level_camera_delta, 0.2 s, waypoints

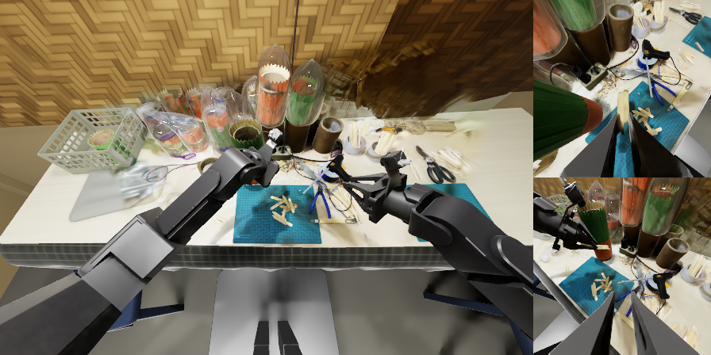R 203 360 198, -49 53 69, 82 0 58, 23. L 20 426 291, 50 73 48, 70 -1 -71, 16. Base. Camera 614, 0 86 51, 100 0 0

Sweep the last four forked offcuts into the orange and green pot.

R500500500500500500501 L481464513497489504484 B500500501
